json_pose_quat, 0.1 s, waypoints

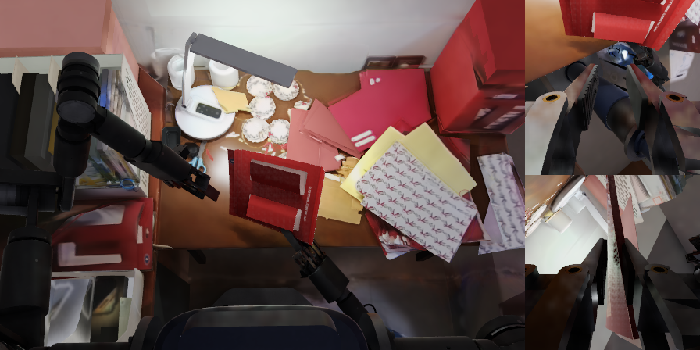R 301 -71 106, 76 62 20, -57 48 66, 12. L 336 110 311, -14 -48 -87, -28 -82 50, 27. Camera 54 0 1205, 34 -1 -94, -2 -100 0
{"right": {"position": [0.301, -0.071, 0.106], "rotation": [0.584, 0.019, 0.632, 0.509], "gripper": 0.012}, "left": {"position": [0.336, 0.110, 0.311], "rotation": [0.257, 0.954, -0.152, -0.030], "gripper": 0.027}}

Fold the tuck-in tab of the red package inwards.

{"right": {"position": [0.309, -0.074, 0.113], "rotation": [0.630, -0.013, 0.622, 0.465], "gripper": 0.000}, "left": {"position": [0.334, 0.098, 0.316], "rotation": [0.246, 0.957, -0.152, -0.025], "gripper": 0.028}}
